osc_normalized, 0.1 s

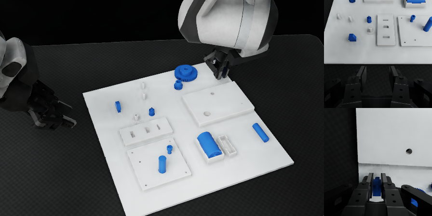R 638 -199 46, 19 6 -98, -34 94 -1, 12. L 444 169 109, 20 -61 -76, -95 -31 0, 34. Camera -119 -2 700, 70 -4 -72, -5 -100 0

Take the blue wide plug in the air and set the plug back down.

[0.000, -0.001, -0.006, 0.000, 0.000, 0.000, 0.99, 0.000, 0.000, 0.000, 0.000, 0.000, 0.000, 0.19]
